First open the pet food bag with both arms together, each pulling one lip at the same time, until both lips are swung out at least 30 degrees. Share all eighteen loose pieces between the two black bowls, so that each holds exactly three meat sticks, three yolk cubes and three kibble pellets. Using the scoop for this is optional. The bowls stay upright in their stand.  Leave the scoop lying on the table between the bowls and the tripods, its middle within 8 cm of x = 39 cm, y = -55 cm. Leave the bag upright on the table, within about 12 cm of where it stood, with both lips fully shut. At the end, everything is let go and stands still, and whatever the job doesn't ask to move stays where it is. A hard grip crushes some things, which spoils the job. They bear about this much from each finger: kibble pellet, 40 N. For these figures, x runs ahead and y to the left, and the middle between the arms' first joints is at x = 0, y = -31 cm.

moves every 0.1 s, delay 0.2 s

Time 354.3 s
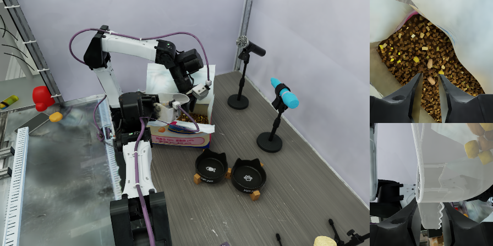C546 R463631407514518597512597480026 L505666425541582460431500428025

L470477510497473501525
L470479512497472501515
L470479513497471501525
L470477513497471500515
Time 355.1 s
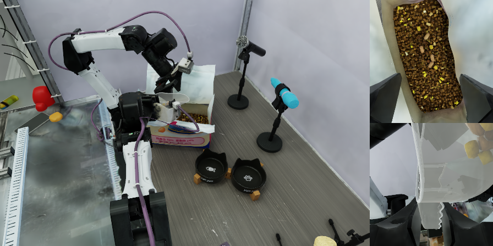C546 R463631407514518597512597480026 L491649429561577479469499405074

L495504503501497502500
L495503503
L496503502
L497502502
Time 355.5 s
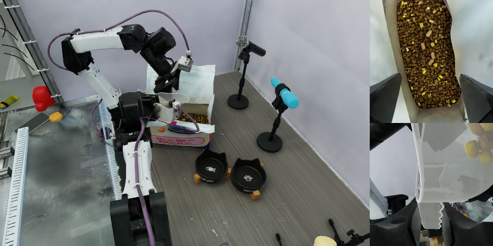C546 R463631407514518597512597480026 L491649430561577482474498403074

L498502501
L498501500
L499502500
L499502500
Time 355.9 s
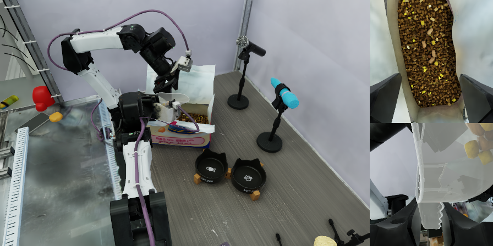C546 R463631407514518597512597480026 L490649430561578483475499403074

L500503500
L500503500
L500502500
hold
hold
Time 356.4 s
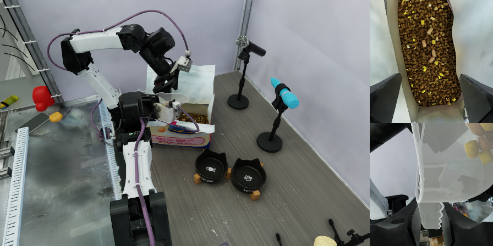C546 R463631407514518597512597480026 L490649430561578483475499403074

hold
L507510497501508501487
L513519494502515503487
L520527492502521503476
L525528490502525503485
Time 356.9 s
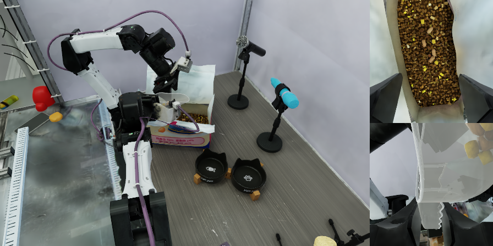C546 R463631407514518597512597480026 L490650430559579483473499404067

L527527489501527501476
L527525488500529500486
L527523487500530498477
L525523488499528498486
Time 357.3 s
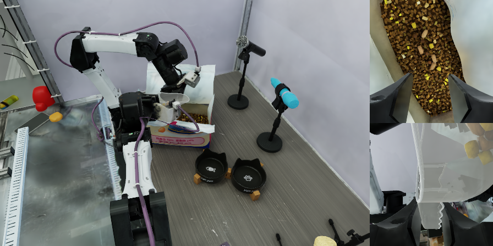C546 R463631407514518597512597480026 L495661428548584474455498411040

L519517490499523498490
L514515493498517497493
L510512495498512497494
L508513495498508497495
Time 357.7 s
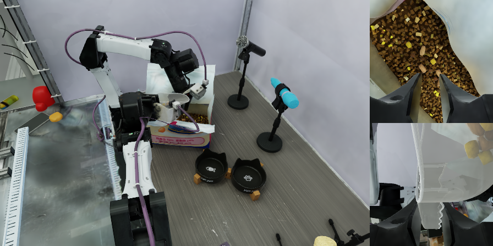C546 R463631407514518597512597480026 L500668426539585465436498423021

L508513496498507498500
L508512496498505498500
L507510496498505499500
L507509496497505499500
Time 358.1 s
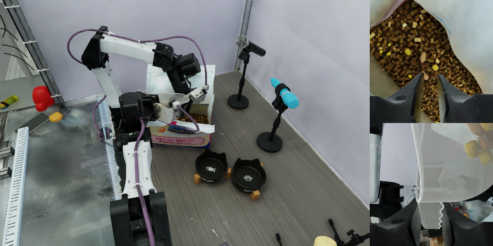C546 R463631407514518597512597480026 L501672426537585463431498427016

L506509496497505499500
L505509496497505499500
L504506497497504499500
L504503497497503499500
